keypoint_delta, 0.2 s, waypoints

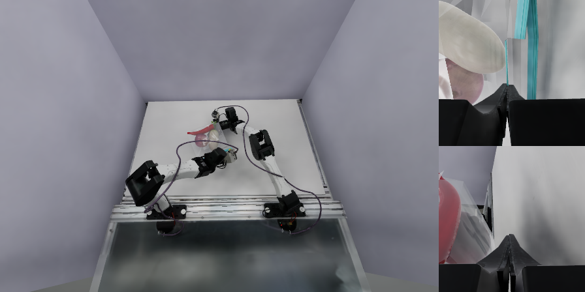R -90 903 602, -97 15 -21, 9 96 27, 0. L -60 864 445, 18 64 74, 31 68 -67, 1. Camera 951, -2 87 50, 100 2 0

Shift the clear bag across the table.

R500504498500499499500500498 L499500500496496504499502498
